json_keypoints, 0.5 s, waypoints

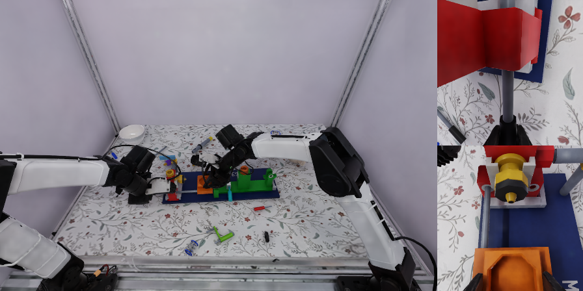R 331 69 71, -5 69 -72, 100 7 0, 50. L 285 270 53, 41 -5 -91, -91 -6 -41, 12. Camera -173 6 660, 77 2 -64, 1 -100 -2
{"right": {"points": [336.6, -14.4, 157.0, 296.3, 66.2, 70.5, 365.8, 70.9, 70.5]}, "left": {"points": [235.0, 275.8, 161.9, 270.2, 268.9, 46.3, 299.5, 270.8, 59.5]}}

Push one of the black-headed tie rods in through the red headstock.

{"right": {"points": [344.5, -15.3, 159.6, 330.1, 67.1, 72.6, 357.3, 68.3, 73.4]}, "left": {"points": [243.7, 275.2, 163.2, 287.5, 267.7, 51.3, 305.5, 268.9, 60.0]}}
